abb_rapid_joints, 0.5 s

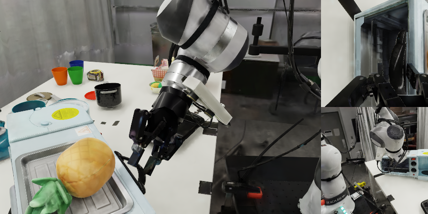R joints 16 -14 -27 -159 76 138 -27, 431 50 183, 41 66 -63, 57 36 74, 41. Camera 374 464 520, 4 -89 -45, -100 -5 0
MoveAbsJ [15.7,-14.4,-27.2,-158.9,76.3,138.3,-26.8], vmax, fine, tool0;
g_MoveTo 41.1;

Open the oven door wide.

MoveAbsJ [16.1,-14.0,-27.5,-158.5,76.8,138.6,-27.4], vmax, fine, tool0;
g_MoveTo 41.2;
